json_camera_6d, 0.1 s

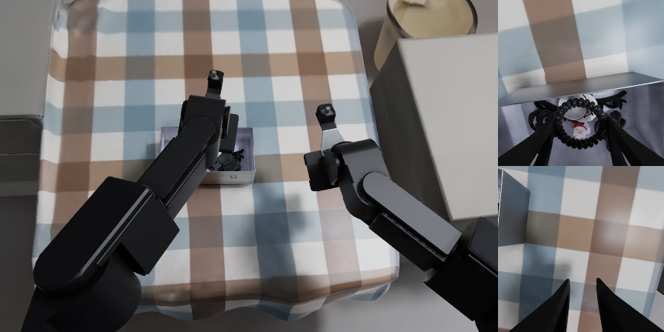R 135 10 890, -15 10 98, 97 -20 16, 28. L -76 -51 933, -4 18 98, 99 14 2, 53. Camera 916, 7 -39 -92
{"right": {"position": [0.135, 0.010, 0.890], "rotation": [-0.213, -0.975, 0.068, 0.966, -0.199, 0.164], "gripper": 0.028}, "left": {"position": [-0.076, -0.051, 0.933], "rotation": [0.135, -0.974, 0.184, 0.990, 0.140, 0.016], "gripper": 0.053}}

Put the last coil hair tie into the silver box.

{"right": {"position": [0.135, 0.010, 0.890], "rotation": [-0.213, -0.975, 0.068, 0.966, -0.200, 0.165], "gripper": 0.029}, "left": {"position": [-0.081, -0.043, 0.942], "rotation": [0.117, -0.972, 0.203, 0.992, 0.125, 0.028], "gripper": 0.012}}
